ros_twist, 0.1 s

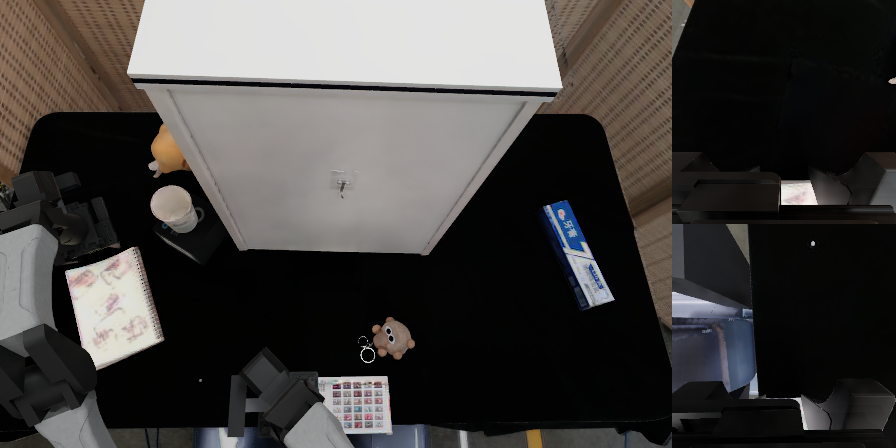R 222 26 19, -1 16 -99, 99 14 1, 53. L 458 510 14, 27 16 -95, 51 -86 0, 73. Camera 239 -1 906, 36 2 -93, 13 -99 3

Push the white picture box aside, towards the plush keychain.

right_twist: {linear: {x: 0.018, y: -0.051, z: -0.001}, angular: {x: 0.01, y: 0.00, z: -0.11}}
right_gripper: {position: 0.053}
left_twist: {linear: {x: 0.000, y: 0.000, z: 0.000}, angular: {x: 0.00, y: 0.00, z: 0.00}}
left_gripper: {position: 0.074}
